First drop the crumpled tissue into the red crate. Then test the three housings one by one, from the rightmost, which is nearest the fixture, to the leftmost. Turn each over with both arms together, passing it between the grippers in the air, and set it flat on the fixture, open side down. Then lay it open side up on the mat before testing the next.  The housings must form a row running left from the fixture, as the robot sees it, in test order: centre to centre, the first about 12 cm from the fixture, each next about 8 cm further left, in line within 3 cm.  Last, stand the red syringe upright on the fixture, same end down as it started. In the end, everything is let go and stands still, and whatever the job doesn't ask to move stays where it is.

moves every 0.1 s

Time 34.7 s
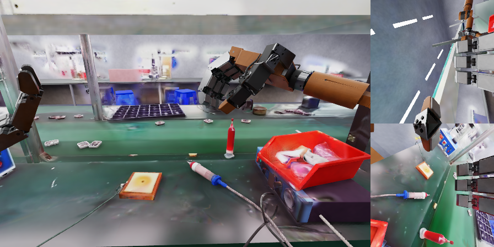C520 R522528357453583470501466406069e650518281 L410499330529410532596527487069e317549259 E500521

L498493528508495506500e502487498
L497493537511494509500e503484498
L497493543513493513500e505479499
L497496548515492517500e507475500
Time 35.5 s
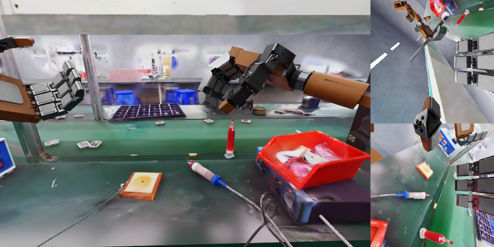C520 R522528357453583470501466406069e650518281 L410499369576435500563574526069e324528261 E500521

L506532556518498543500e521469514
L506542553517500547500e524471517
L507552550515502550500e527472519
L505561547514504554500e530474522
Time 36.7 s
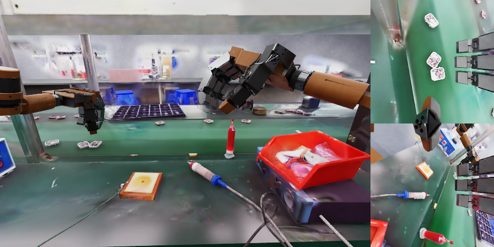C520 R522528357452583470501466406069e650518281 L402568415489598483437507577069e361506288 E500521

L487529512501511533500e523501515
L489522510500510527500e519502512
L493515507500507519500e514502509
L497508503500504510500e508501505
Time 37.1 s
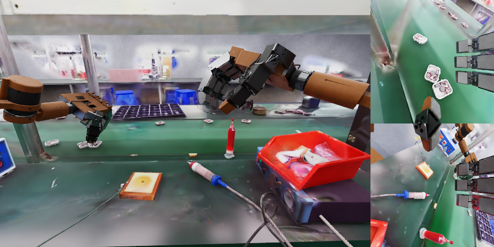C520 R522528357452583470501466406069e650518281 L398576419454588487449485585069e368506292 E500521

L499503501500502503500e503501502
hold
hold
hold
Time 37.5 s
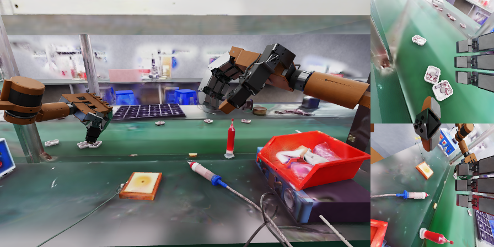C520 R522528357452583470501466406069e650518281 L397576419452587488450484585069e369507293 E500521

hold
L499508503e498506505
L498522508e491518512
L496525508e489521513
L498513504e494511506
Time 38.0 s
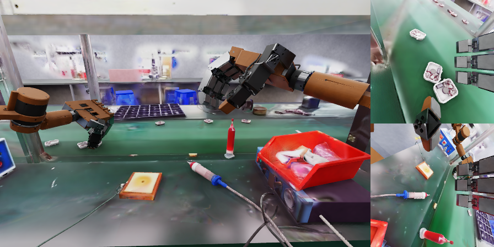C520 R522528357452583470501466406069e650518281 L397584421452587487450485585069e366512296 E500521

L499504501
hold
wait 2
L500502502
L499503505
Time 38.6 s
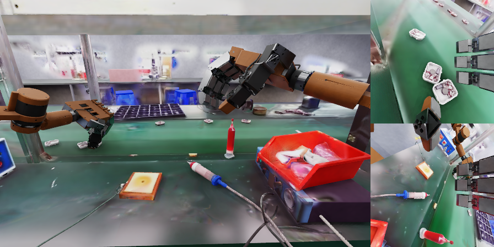C520 R522528357452583470501466406069e650518281 L396584422452587488450485585069e366513297 E500521

L499503504
L500504501
L500503500
L500503500
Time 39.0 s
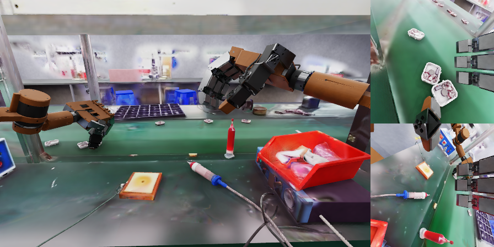C520 R522528357452583470501466406069e650518281 L396585423451587488450484585068e366514298 E500521

L500503500
L500503500
L499502500500500500477
L500501500500500500477
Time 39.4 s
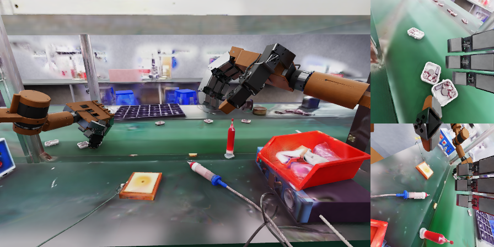C520 R522528357452583470501466406069e650518281 L396585423452587488450484585045e365514298 E500521

hold
hold
hold
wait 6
L500495500
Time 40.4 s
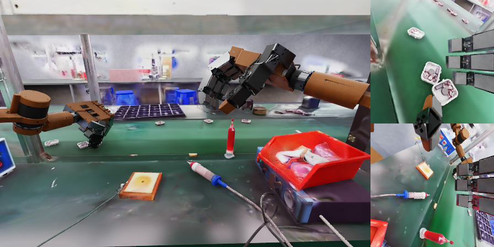C520 R522528357452583470501466406069e650518281 L396586423452587488450484585045e366514298 E500521

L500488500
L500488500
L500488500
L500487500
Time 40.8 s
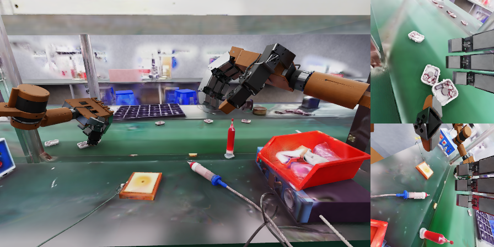C520 R522528357452583470501466406069e650518281 L396581423452587487450485585045e368511297 E500521

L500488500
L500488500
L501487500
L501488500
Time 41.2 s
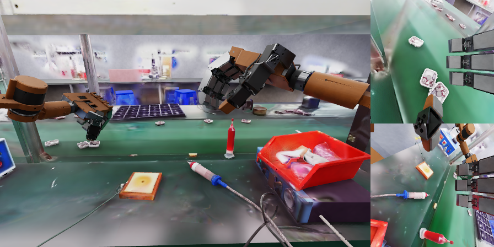C520 R522528357452583470501466406069e650518281 L396576423452587487450485585045e372507295 E500521

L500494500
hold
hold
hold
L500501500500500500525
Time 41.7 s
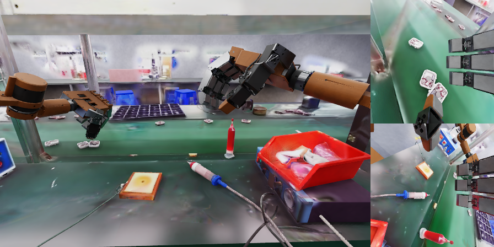C520 R522528357452583470501466406069e650518281 L396575423452587488450484585045e373506294 E500521

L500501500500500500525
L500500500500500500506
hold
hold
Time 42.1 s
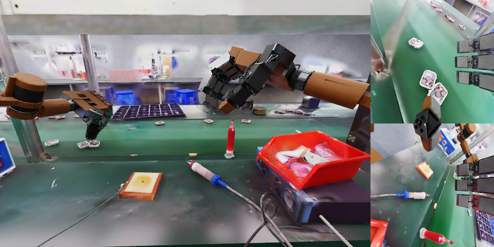C520 R522528357452583470501466406069e650518281 L396575423452587487450484585069e373506294 E500521

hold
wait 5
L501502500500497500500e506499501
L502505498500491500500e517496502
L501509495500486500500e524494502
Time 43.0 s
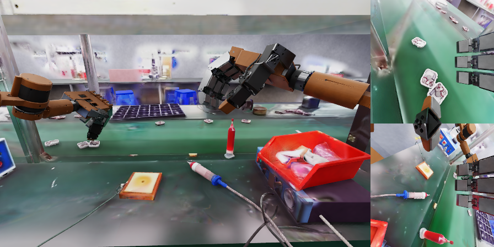C520 R522528357452583470501466406069e650518281 L396576423453587483443484580069e377505295 E500521

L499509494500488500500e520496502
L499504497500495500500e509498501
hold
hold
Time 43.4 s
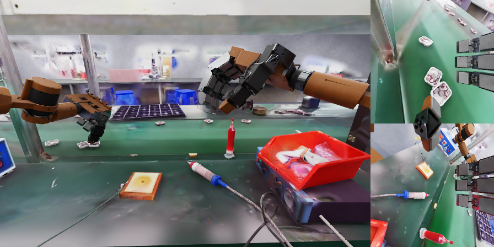C520 R522528357452583470501466406069e650518281 L396577421454586480437484576069e383504295 E500521

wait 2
L499507499498499504500e515499502
L498517499494499511500e546499506
L503516501493500516500e567502507
L506508502496501513500e555505504
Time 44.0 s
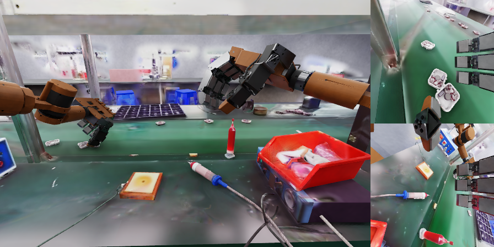C520 R522528357452583470501466406069e650518281 L396582421441576474439480577069e398504297 E500521

L506503501498501505500e525504501
L502500500
hold
hold
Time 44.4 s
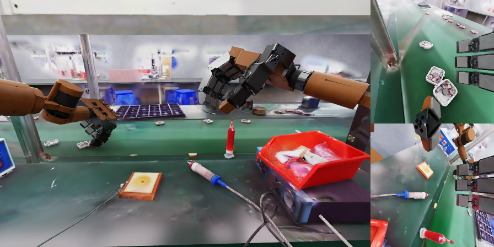C520 R522528357452583470501466406069e650518281 L397582422439574473440479577069e404505297 E500521

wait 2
L500502501
L499503501500500501500
L499503501
L499503501
L499503501499500501500
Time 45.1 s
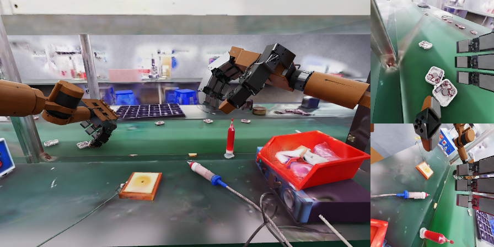C520 R522528357452583470501466406069e650518281 L396583422438573473441478577069e404505298 E500521

hold
L500502500e488501502
L500503500e482501502
L501503499
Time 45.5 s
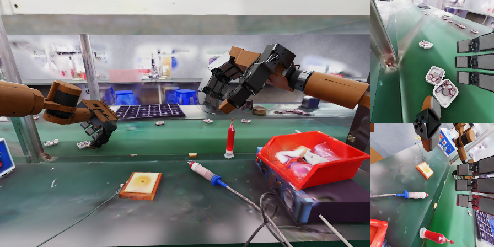C520 R522528357452583470501466406069e650518281 L396584422437573473441478578069e402506298 E500521

hold
L500502500
L500503500
hold
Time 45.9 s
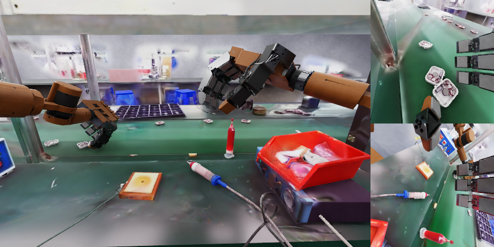C520 R522528357452583470501466406069e650518281 L396584422437573473441478578069e400506299 E500521

L500501500e489502502
L500502500e487502502
L501502500500499499476
L499501500500499500476
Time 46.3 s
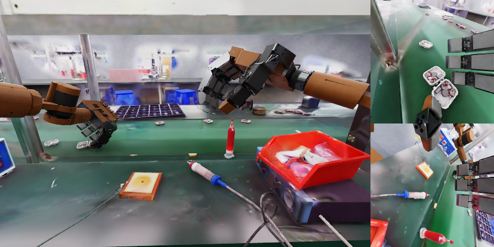C520 R522528357452583470501466406069e650518281 L396584422438573472440478577045e398506299 E500521

hold
hold
hold
hold
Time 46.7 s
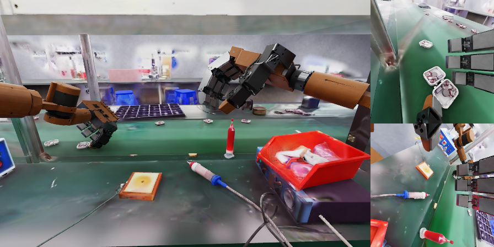C520 R522528357452583470501466406069e650518281 L396584422437573472440478577045e398506299 E500521

hold
hold
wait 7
L500494500
L500488500
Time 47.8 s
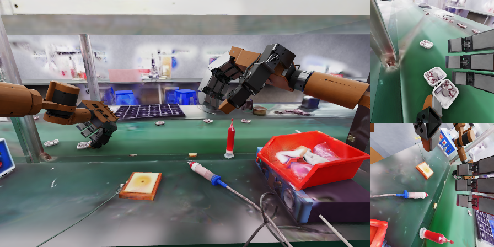C520 R522528357452583470501466406069e650518281 L396584422438573472440479577045e399506299 E500521

L501488500e502496496
L502489500e500497496
L501488500
L501488500
